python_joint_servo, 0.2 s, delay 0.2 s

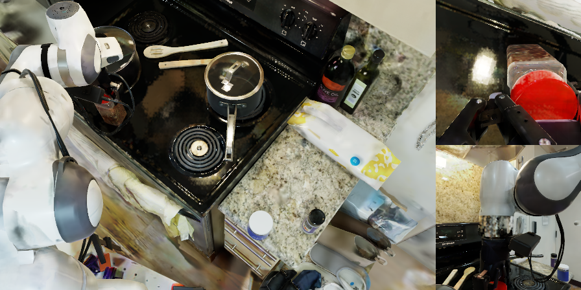R joints 24 6 6 -115 0 122 27, 497 290 96, 0 1 -100, -7 100 1, 58. Camera 77 -267 1003, 40 19 -89, 40 -92 -1
arm.servo_j([0.422, 0.100, 0.106, -2.015, -0.008, 2.130, 0.480])
arm.gripper.move(0.058)

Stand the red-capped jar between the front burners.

arm.servo_j([0.429, 0.110, 0.099, -1.998, -0.009, 2.119, 0.482])
arm.gripper.move(0.018)
